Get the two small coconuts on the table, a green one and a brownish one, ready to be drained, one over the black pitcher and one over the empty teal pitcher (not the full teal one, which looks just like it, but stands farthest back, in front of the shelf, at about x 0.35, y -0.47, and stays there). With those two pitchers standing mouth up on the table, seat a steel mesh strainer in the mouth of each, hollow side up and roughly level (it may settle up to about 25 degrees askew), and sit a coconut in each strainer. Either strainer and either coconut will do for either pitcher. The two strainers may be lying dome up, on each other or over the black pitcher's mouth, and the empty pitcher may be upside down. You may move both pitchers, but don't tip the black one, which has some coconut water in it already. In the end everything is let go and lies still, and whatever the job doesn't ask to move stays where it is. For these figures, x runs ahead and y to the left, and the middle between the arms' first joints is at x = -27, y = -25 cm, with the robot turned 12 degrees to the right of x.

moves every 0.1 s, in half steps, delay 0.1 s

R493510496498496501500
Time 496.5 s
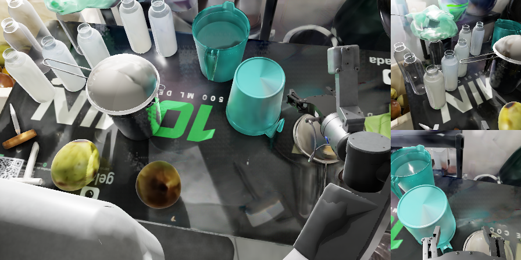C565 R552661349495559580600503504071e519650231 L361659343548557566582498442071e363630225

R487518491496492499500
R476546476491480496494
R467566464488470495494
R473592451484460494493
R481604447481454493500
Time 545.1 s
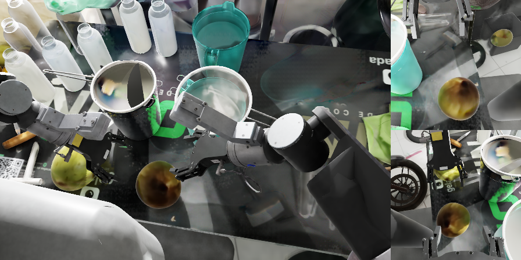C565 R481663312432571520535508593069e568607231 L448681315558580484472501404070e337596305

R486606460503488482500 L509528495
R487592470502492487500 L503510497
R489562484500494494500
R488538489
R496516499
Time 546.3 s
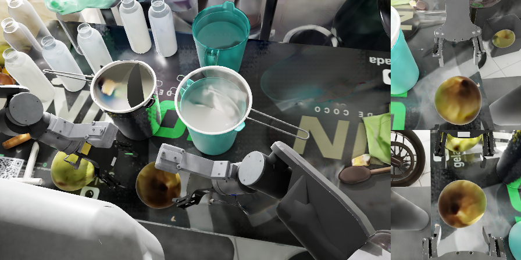C565 R479688306440578517527500596069e563616231 L450688315560579484473501404070e339601307

R497580497 L497578497
R493582496 L500582494
R491574496 L504576493
R485552500 L510554493e520538498
R484536501 L512538492e515532496
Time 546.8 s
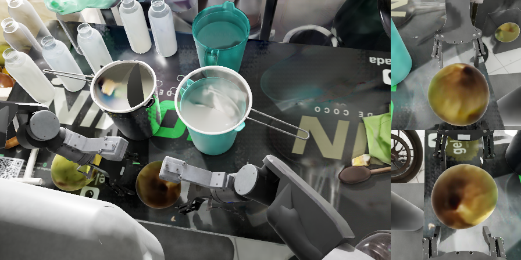C565 R478705306440579517527500596069e559623232 L450705314560579484473501404070e345608309

R482518503 L515518494
R485508504 L515508494
R487500504 L513500496499500498500
R487498504 L513496496
R486496502502500501500 L512494497
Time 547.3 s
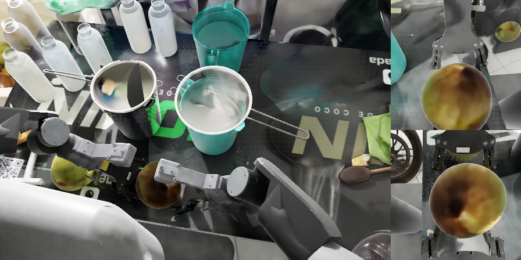C565 R475709306441579516527501596069e556627234 L453709313560579483473500404070e347613309

R486494502 L513492496499502496500
R486492502 L512492497
R486492502 L512492497
R486492502 L512492497
R486492502 L512492497
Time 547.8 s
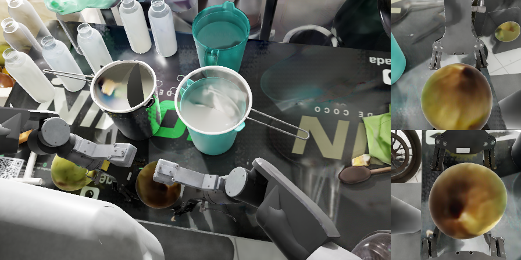C565 R475709306441579517527500596070e556627234 L453709313560579483473500404071e347613309

R486492502 L512492497
R488492501 L512492497
R488492501 L512492497
R486492502 L512492497
R482490503502498506500 L517486493
R476486503504498505500 L522482489498502494500
R474478503504496507500 L526472488498504492500
R470468503504496507500 L529462485499504490500
R474446503503498510500 L530440487497504490500
R476426505503498510500 L532420489498504492500
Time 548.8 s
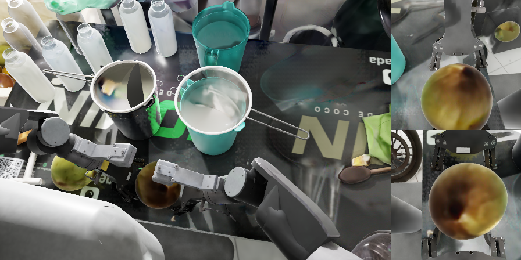C565 R474708306441579516527500596071e557626234 L453708312559579483473499404071e347612309

R483404507501500510500 L536398494496506495500
R485390506500500513500 L536384494495508497500
R491378511502500514500 L539372499497508497500
R493374510502500514500 L539368499498510499500e501482510
R494374508502500514500 L537368498496510499500e506488515
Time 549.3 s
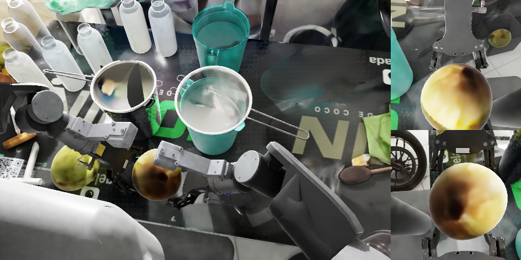C565 R476688307438577515530505595071e562619232 L456687313555581479471494405071e345605311

R496374507501500512500e516470491 L537368498496510499500
R497376505500500513500e514472492 L537370498496510501500
R497378505500502513500 L535372498496510501500
R501386512501504510500 L537382506498512499500
R506392519501504510500 L540388515498514499500
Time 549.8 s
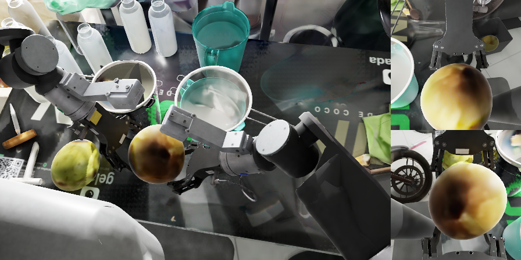C565 R480661308433573514534512593071e567610231 L460660316548583472468487406071e349599318

R516408539502508508500 L550406535497518497500e559472554
R524422555503510503500 L557420552496522495500e570466555
R531438572502514501500 L565442566498522492500
R534448582504516501500 L568456576500524492500
R539470583510516497500 L574480574503522489500
